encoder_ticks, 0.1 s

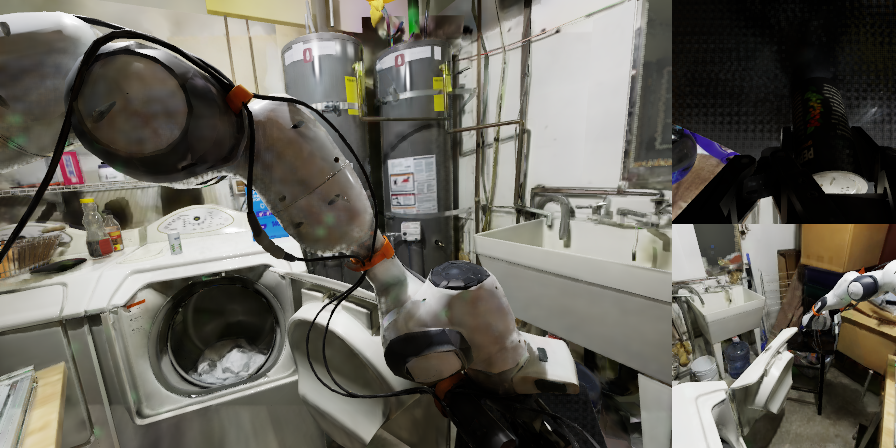R joints -27 70 -3 -80 23 175 -21, 661 -405 -189, 36 -20 -91, 48 88 0, 42. Camera 204 -483 254, 66 73 -17, 73 -68 -8
1737,2850,2016,1142,2306,4036,1814,42

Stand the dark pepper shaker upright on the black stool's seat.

1736,2879,2015,1177,2304,4032,1817,2
